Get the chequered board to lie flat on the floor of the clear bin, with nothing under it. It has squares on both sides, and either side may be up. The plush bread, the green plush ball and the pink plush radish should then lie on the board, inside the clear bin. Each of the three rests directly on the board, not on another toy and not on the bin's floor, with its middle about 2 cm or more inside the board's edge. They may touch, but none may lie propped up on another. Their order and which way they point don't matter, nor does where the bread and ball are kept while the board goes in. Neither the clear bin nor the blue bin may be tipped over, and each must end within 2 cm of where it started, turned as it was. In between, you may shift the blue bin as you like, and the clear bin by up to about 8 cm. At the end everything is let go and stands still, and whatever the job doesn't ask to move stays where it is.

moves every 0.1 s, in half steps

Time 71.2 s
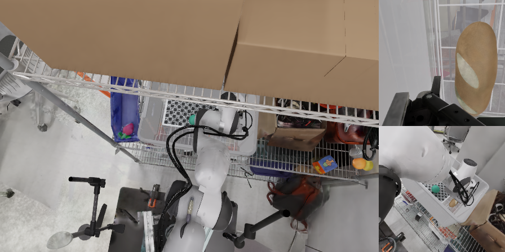C574 R547817356515598513402513517086e502707245

R514556528
R515550529
R513536529
R513532526
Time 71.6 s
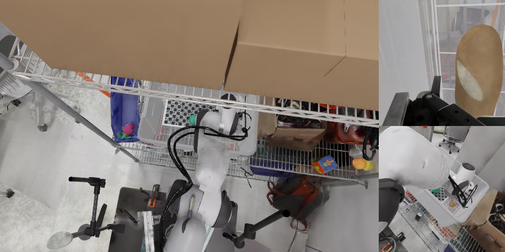C574 R548823357515598513402513517086e503712246

R511528525
R511528525
R512530522
R510532520
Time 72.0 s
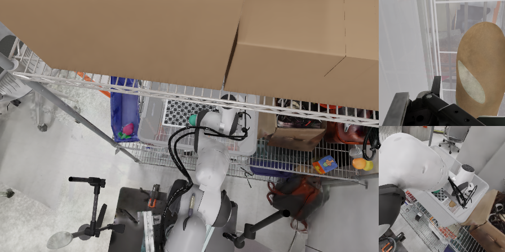C574 R549825359515598513402513518086e503716246

R510530518
R510524518501498499460
R509518516501498499460
R508514515501498499460
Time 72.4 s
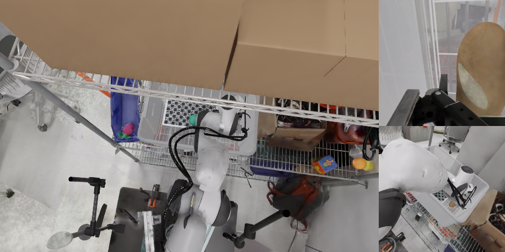C574 R549827359515598514402513518068e503718246

R508512515501498499460
R506510513501498499460
R506512513501498499460
R506510513501498499460
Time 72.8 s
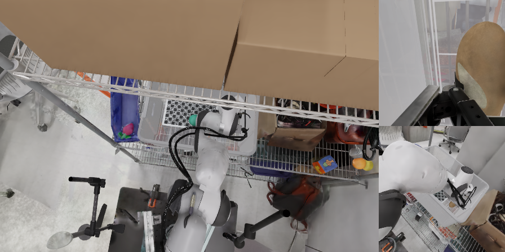C574 R549828359515598514402513518045e503719247

R506506513501498499460
R504506510500498500460
R504506507
R503506506
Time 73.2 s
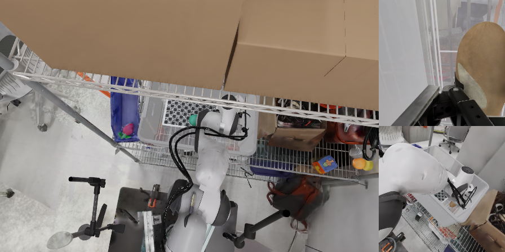C574 R550828360516598514403513518045e503720247

R503506506
R501506504
R501506504
R501506504
R501506504
R501506504
R501506504
R500506503
R500506503
R500506503
R500506503
R500506503
R500506503
R500506503
R500506503
R498488504
R498470504
R484454509
